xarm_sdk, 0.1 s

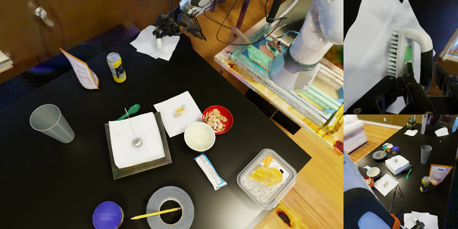R 232 -556 60, 65 -39 -65, 56 -33 76, 33. Camera 733 93 825, -31 -33 -89, -74 67 0
arm.set_servo_cartesian([232.2, -556.0, 60.1, 130.5, -0.1, 59.4])
arm.set_gripper_position(322)

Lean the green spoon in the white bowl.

arm.set_servo_cartesian([211.5, -539.2, 85.7, 130.9, -1.4, 58.7])
arm.set_gripper_position(315)
